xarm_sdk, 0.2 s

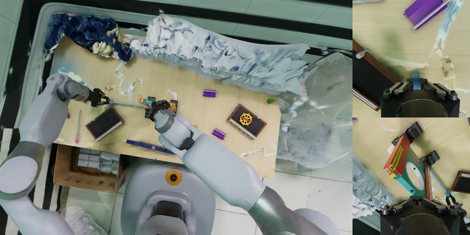R 567 134 237, 38 39 -84, -80 60 -8, 0. L 563 410 22, 0 -25 -97, 100 1 0, 16. Camera 473 15 987, 6 2 -100, 15 -99 -1
right.set_servo_cartesian([567.2, 134.1, 237.3, -174.6, 32.5, -124.0])
right.set_gripper_position(0)
left.set_servo_cartesian([563.3, 410.0, 21.6, -179.8, 14.8, 90.9])
left.set_gripper_position(132)

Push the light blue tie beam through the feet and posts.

right.set_servo_cartesian([564.4, 134.7, 233.4, -175.0, 32.1, -124.1])
left.set_servo_cartesian([563.5, 408.4, 21.7, -179.9, 14.8, 90.8])
left.set_gripper_position(0)
